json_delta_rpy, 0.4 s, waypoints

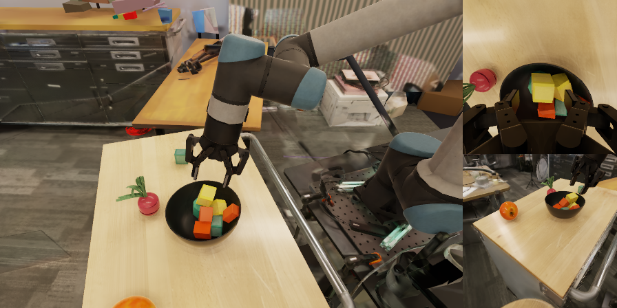R 525 -58 113, 27 9 -96, -89 41 -21, 59. Camera 604 360 547, -22 -73 -65, -96 29 0

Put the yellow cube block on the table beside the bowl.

{"arm": {"position": {"x": 10.7, "y": 3.2, "z": -36.8}, "rotation": {"roll": 0.3, "pitch": -0.5, "yaw": -0.6}}}
